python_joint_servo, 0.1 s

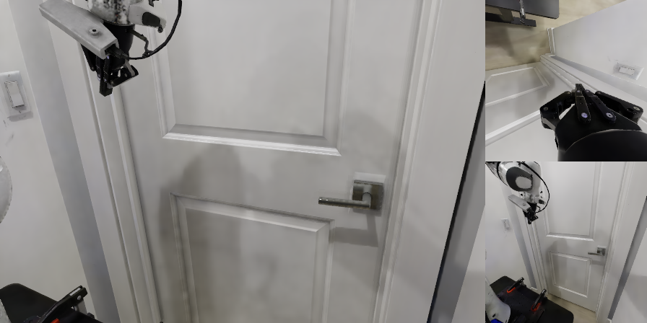R joints 14 -31 -7 -146 31 125 -7, 419 143 540, 16 50 -85, -1 86 50, 0. Camera -91 -412 657, 83 40 -39, 42 -91 -3
arm.servo_j([0.238, -0.538, -0.131, -2.549, 0.542, 2.178, -0.131])
arm.gripper.move(0.000)

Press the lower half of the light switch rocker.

arm.servo_j([0.294, -0.519, -0.106, -2.577, 0.668, 2.278, -0.105])
